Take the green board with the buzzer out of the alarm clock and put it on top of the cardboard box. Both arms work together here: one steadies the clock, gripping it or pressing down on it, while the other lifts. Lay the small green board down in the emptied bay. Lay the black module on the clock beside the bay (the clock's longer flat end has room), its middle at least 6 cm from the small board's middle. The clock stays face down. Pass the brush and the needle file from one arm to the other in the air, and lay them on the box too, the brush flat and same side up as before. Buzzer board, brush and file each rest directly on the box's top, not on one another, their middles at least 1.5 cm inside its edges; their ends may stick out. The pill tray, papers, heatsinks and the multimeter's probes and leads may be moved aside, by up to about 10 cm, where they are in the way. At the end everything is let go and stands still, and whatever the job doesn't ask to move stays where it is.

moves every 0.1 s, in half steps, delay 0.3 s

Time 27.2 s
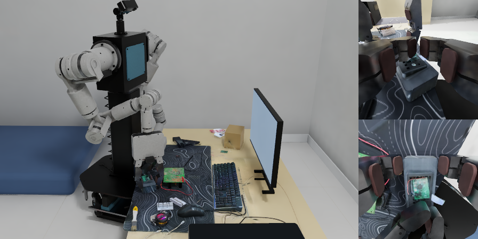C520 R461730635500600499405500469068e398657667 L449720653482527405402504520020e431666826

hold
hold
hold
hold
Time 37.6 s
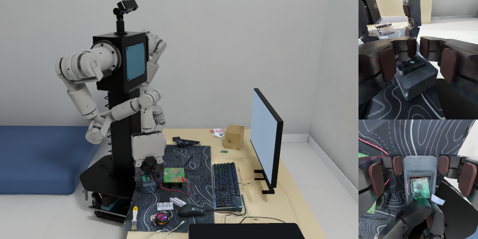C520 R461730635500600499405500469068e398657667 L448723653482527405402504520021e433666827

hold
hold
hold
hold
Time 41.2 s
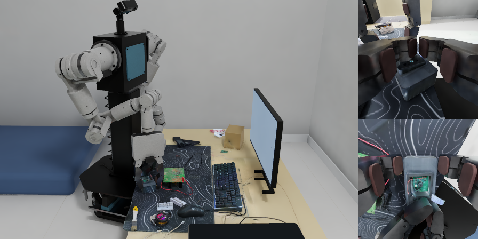C520 R461730635500600499405500469068e398657667 L448723653482527405402503520020e434666827

hold
hold
hold
hold
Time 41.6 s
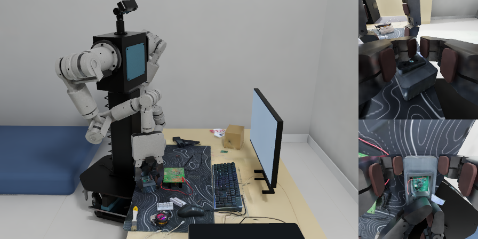C520 R461730635500600499405500469068e398657667 L448723653482527405402503520021e434666827

hold
hold
hold
hold
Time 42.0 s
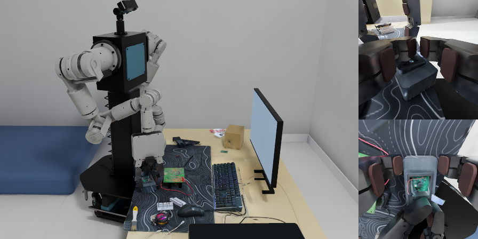C520 R461730635500600499405500469068e398657667 L448723653482527405402503520020e434666827

hold
hold
hold
hold
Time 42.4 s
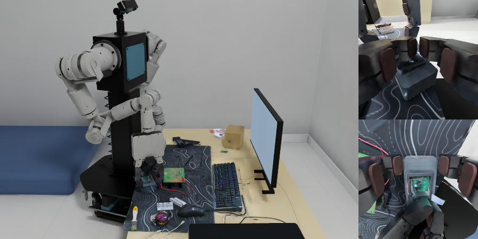C520 R461730635500600499405500469068e398657667 L448723653482527405402503520020e434666827

hold
hold
hold
hold
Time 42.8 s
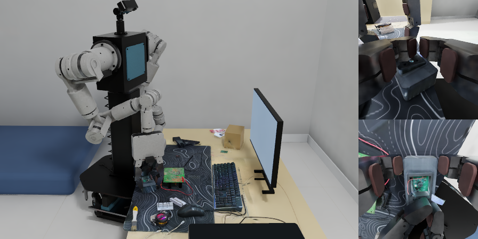C520 R461730635500600499405500469068e398657667 L448723653482527405402503520020e434666827

hold
hold
hold
hold
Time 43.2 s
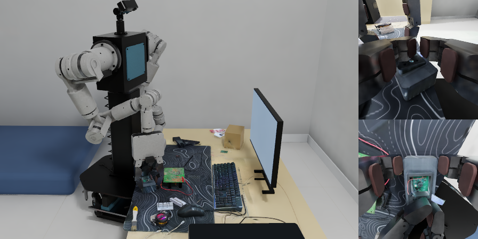C520 R461730635500600499405500469068e398657667 L448723653482527405402503520020e434666827

hold
hold
hold
hold
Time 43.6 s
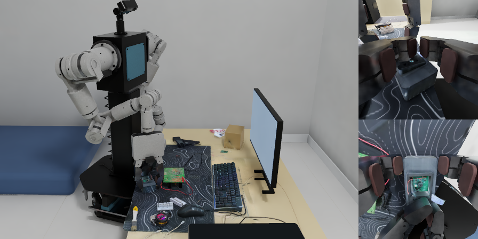C520 R461730635500600499405500469068e398657667 L448723653482527405402503520020e434666827

hold
hold
hold
hold
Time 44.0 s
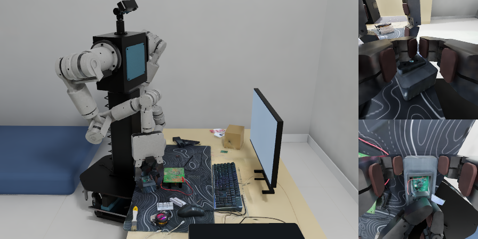C520 R461730635500600499405500469068e398657667 L448723653482527405402503520020e434666827

hold
hold
hold
hold
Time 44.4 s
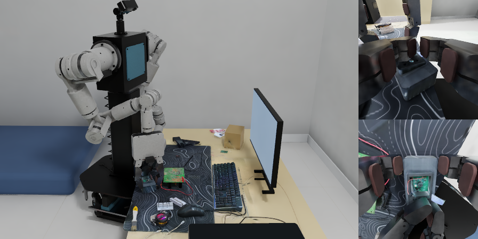C520 R461730635500600499405500469068e398657667 L448723653482527405402503520021e434666827

hold
hold
hold
hold
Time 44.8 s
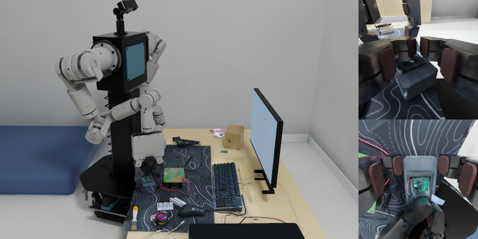C520 R461730635500600499405500469068e398657667 L448723653482527405402503520020e434666827

hold
hold
hold
hold
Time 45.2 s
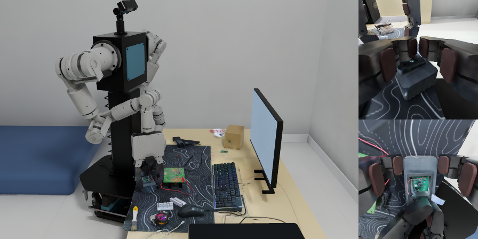C520 R461730635500600499405500469068e398657667 L448723653482527405402503520020e434666827

hold
hold
hold
hold
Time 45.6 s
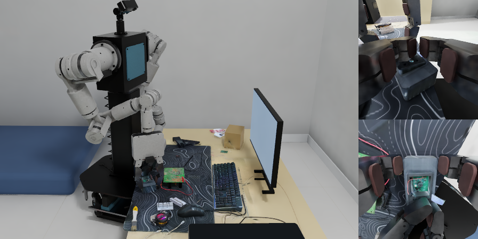C520 R461730635500600499405500469068e398657667 L448723653482527405402503520021e434666827

hold
hold
hold
hold
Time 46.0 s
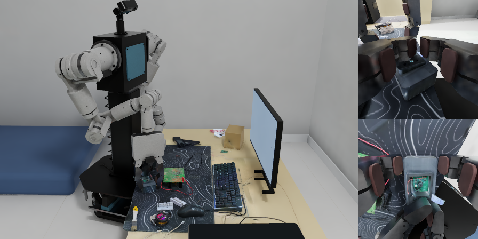C520 R461730635500600499405500469068e398657667 L448723653482527405402503520020e434666827

hold
hold
hold
hold
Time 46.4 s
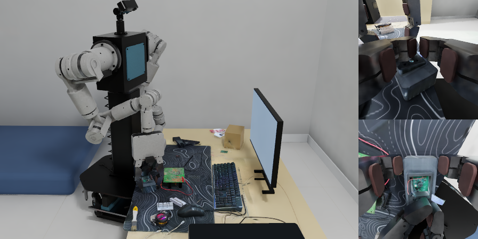C520 R461730635500600499405500469068e398657667 L448723653482527405402503520020e434666827

hold
hold
hold
hold
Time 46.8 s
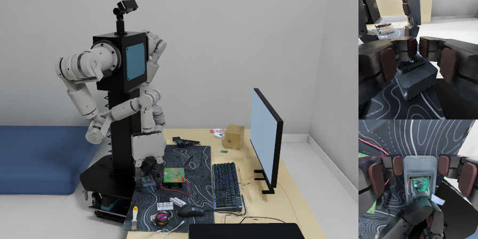C520 R461730635500600499405500469068e398657667 L448723653482527405402503520020e434666827

hold
hold
hold
hold
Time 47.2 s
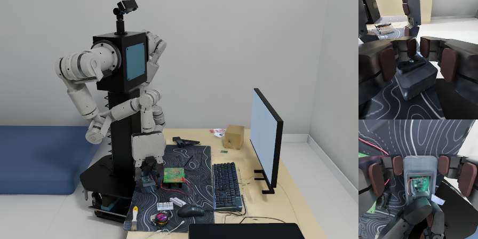C520 R461730635500600499405500469068e398657667 L448723653482527405402503520021e434666827

hold
hold
hold
hold
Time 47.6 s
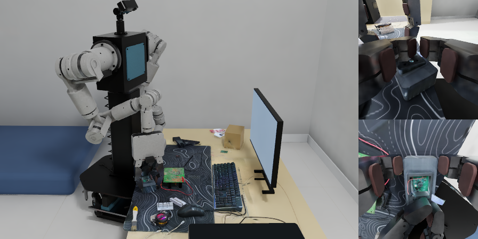C520 R461730635500600499405500469068e398657667 L448723653482527405402503520020e434666827

hold
hold
hold
hold
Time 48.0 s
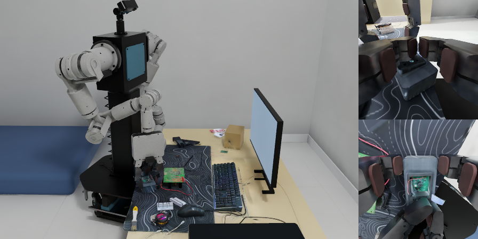C520 R461730635500600499405500469068e398657667 L448723653482527405402503520020e434666827

hold
hold
hold
hold
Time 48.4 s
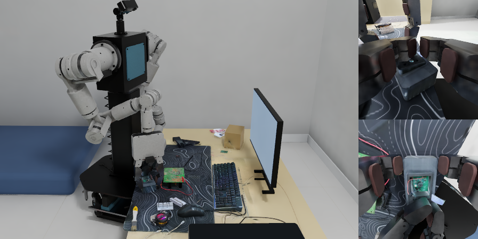C520 R461730635500600499405500469068e398657667 L448723653482527405402503520021e434666827

hold
hold
hold
hold
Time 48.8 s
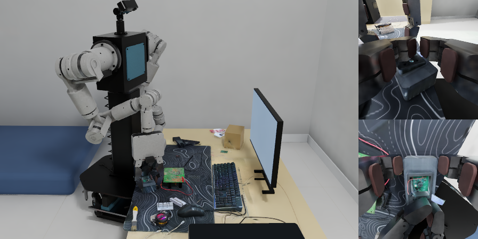C520 R461730635500600499405500469068e398657667 L448723653482527405402503520020e434666827

hold
hold
hold
hold
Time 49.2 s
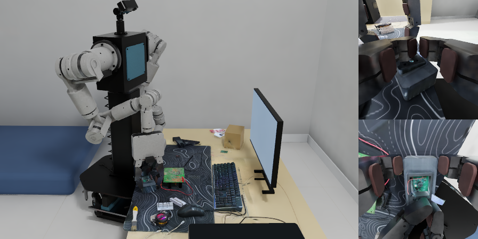C520 R461730635500600499405500469068e398657667 L448723653482527405402503520020e434666827

hold
hold
hold
hold
